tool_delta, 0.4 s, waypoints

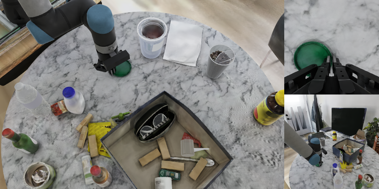R -122 792 515, 0 100 1, -83 0 -56, 4. Camera 819, 0 89 45, 100 0 0

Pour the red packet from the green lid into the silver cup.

R500500502500500500514
